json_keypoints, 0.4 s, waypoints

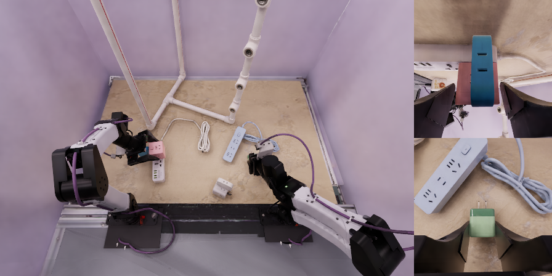R 227 -200 40, 83 21 -52, 25 -97 1, 41. L 262 235 65, 6 -41 -91, 99 15 0, 83. Camera -108 10 855, 48 0 -88, 0 -100 0
{"right": {"points": [127.9, -225.5, 102.7, 219.7, -170.9, 40.1, 234.9, -229.9, 40.5]}, "left": {"points": [255.4, 284.2, 174.6, 313.2, 242.5, 65.3, 211.6, 227.1, 65.7]}}

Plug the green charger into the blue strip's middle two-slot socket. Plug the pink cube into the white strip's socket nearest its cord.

{"right": {"points": [128.0, -225.5, 102.8, 224.8, -190.7, 40.2, 229.8, -210.1, 40.3]}, "left": {"points": [236.0, 288.7, 228.5, 304.7, 239.0, 129.0, 202.3, 235.9, 113.8]}}
